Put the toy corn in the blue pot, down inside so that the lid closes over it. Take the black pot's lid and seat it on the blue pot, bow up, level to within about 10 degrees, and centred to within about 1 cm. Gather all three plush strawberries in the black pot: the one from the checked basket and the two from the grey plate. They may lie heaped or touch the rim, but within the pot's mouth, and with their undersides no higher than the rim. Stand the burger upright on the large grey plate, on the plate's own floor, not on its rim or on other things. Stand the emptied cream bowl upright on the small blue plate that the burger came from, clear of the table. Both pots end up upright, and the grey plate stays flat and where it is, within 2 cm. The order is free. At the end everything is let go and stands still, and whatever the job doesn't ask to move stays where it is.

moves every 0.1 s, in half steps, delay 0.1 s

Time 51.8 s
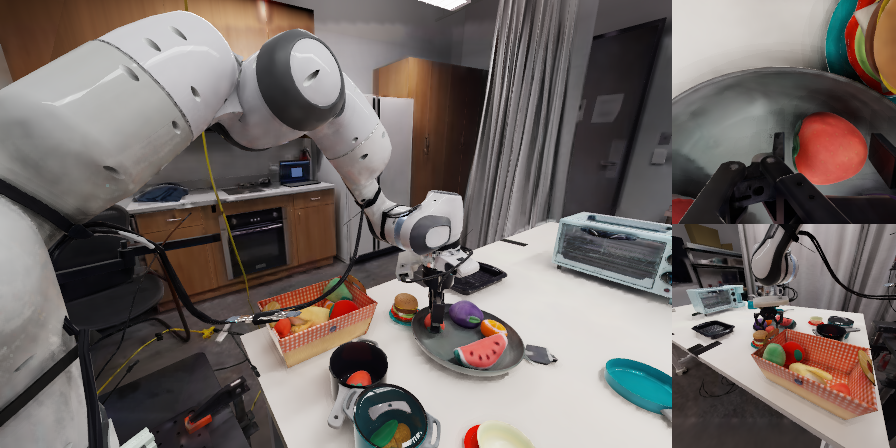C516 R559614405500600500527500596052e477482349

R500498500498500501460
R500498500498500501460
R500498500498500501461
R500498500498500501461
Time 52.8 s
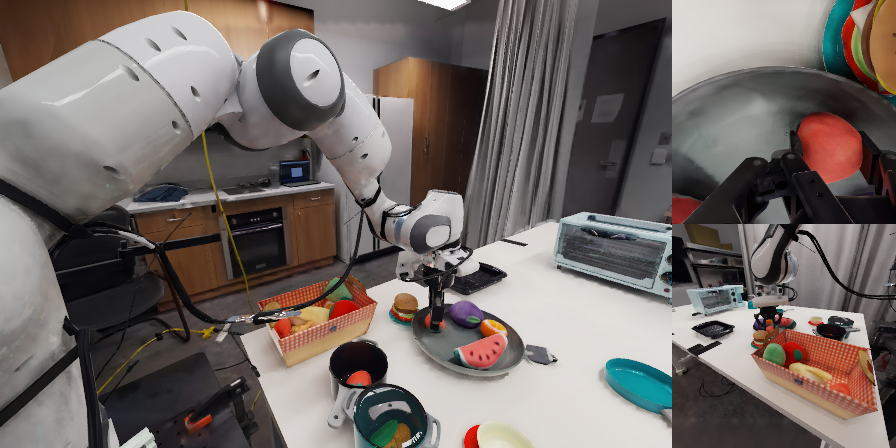C516 R559613405499600500526500596039e477482349

R490474489
R485442483499496498490
R475410474499490498490
R445392447497476499490
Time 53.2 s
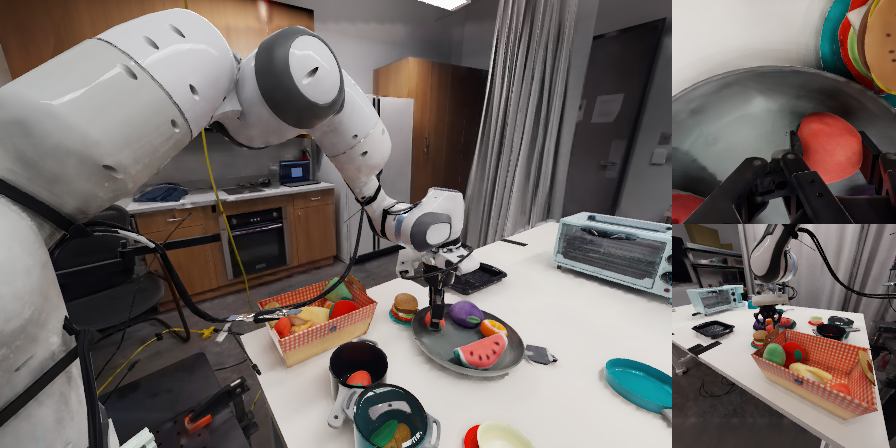C516 R559610405500600501526499597039e476478348

R416384422498462501490
R383396392498448501490
R360408370498436501490
R346424359500430500490
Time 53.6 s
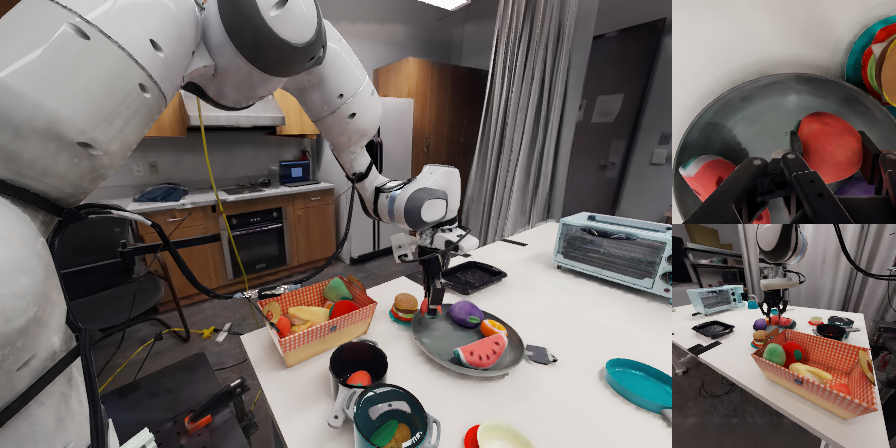C516 R550596395499600499504501600039e469463341

R336434358504426498490
R332446360505426497490
R331452362505426497490
R343464372506436495490
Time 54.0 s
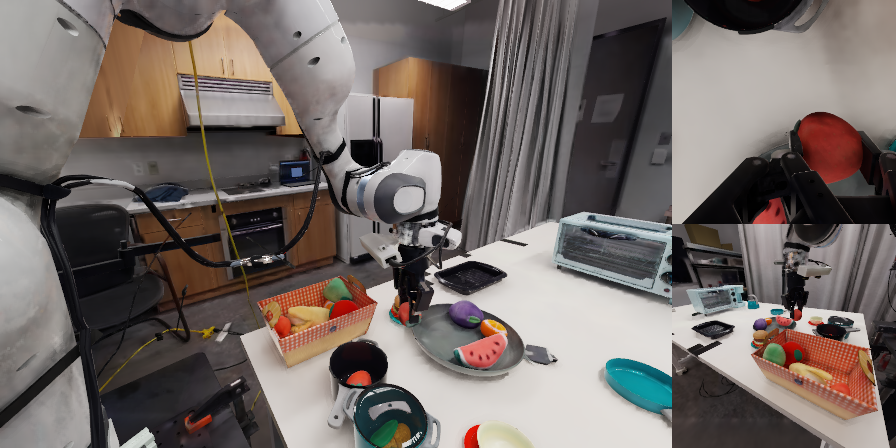C516 R530589376497600497469502595039e459447328

R358472382506448495490
R391488412506462495490
R423498439506474495490
R457500466506484495490
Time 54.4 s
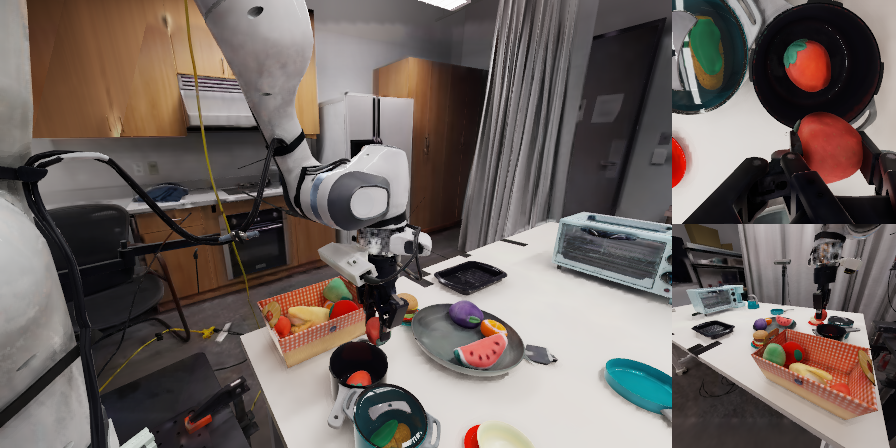C516 R514587363497600497451501587039e451439317

R479500482506490495490
R491498491506494495490
R495496496506494495490
R496494497506496495490
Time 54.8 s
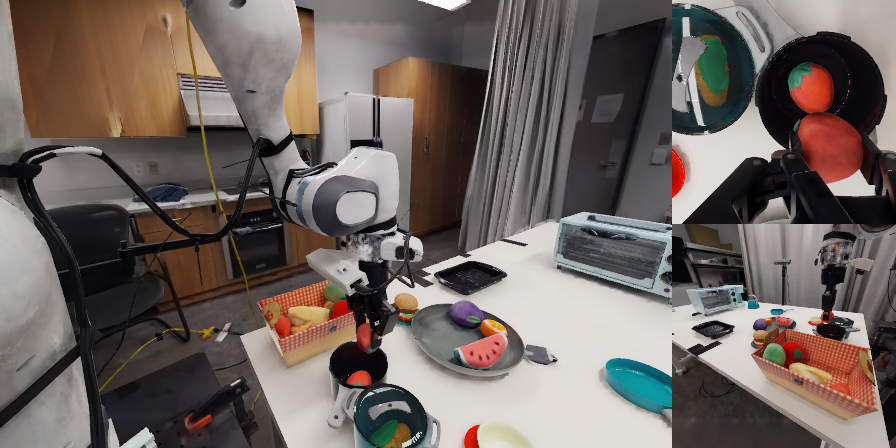C516 R510588360497600497448501585039e449437315

R496494497506496495490
R495494496504498495490
R495494496
R496496497
